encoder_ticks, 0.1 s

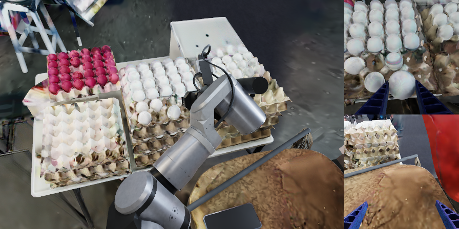R joints 42 -55 -7 -133 -23 2 -65, 334 -318 272, 92 26 -29, 26 -97 -3, 103. L joints -76 26 -30 -62 17 84 37, 651 176 342, 66 24 -71, 33 -94 0, 41. Camera 126 224 953, 60 2 -80, 12 -99 6
2530,1428,1970,535,1788,2067,1309,103,1189,2347,1710,1340,2247,3008,2467,41

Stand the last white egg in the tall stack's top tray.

2530,1428,1970,535,1788,2067,1309,103,1165,2319,1702,1397,2237,2982,2462,34
